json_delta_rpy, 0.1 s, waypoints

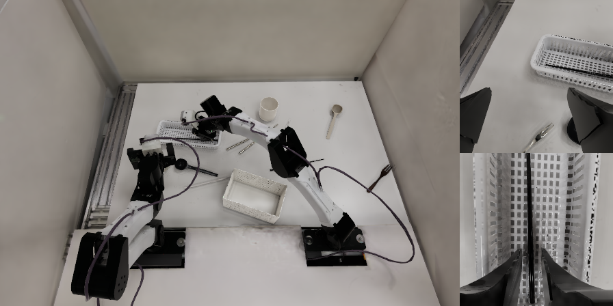R 421 163 34, 15 65 -75, 99 -9 12, 20. L 301 320 135, 96 22 -17, 21 -97 -8, 92. Camera -173 53 951, 49 -1 -87, -2 -100 0

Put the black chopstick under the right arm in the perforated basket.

{"right": {"position": {"x": 8.5, "y": 1.1, "z": 6.6}, "rotation": {"roll": 0.1, "pitch": -2.6, "yaw": -0.2}, "grip": 0.25}, "left": {"position": {"x": 0.1, "y": 0.0, "z": 0.2}}}
